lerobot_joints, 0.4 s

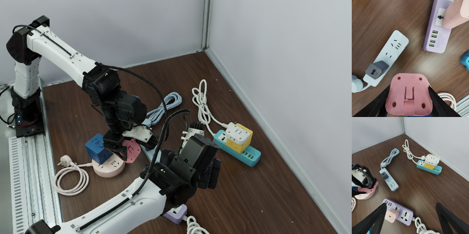R joints 27 100 83 -26 -25 -17, 401 -120 203, 40 66 -63, 83 -56 -5, 92. L joints -51 115 95 -56 -1 -5, 278 59 90, 15 -17 -97, -72 -69 1, 65. Camera 185 -572 896, 24 64 -73, 94 -35 0
{"right_j1.pos": 26.8, "right_j2.pos": 100.3, "right_j3.pos": 82.9, "right_j4.pos": -26.2, "right_j5.pos": -24.6, "right_j6.pos": -17.2, "right_grip.pos": 98, "left_j1.pos": -51.0, "left_j2.pos": 115.4, "left_j3.pos": 94.7, "left_j4.pos": -56.1, "left_j5.pos": -0.6, "left_j6.pos": -4.9, "left_grip.pos": 68}

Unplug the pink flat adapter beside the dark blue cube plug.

{"right_j1.pos": 26.8, "right_j2.pos": 100.3, "right_j3.pos": 82.9, "right_j4.pos": -26.2, "right_j5.pos": -24.6, "right_j6.pos": -17.2, "right_grip.pos": 99, "left_j1.pos": -40.2, "left_j2.pos": 114.5, "left_j3.pos": 99.3, "left_j4.pos": -47.1, "left_j5.pos": 14.3, "left_j6.pos": 18.3, "left_grip.pos": 26}
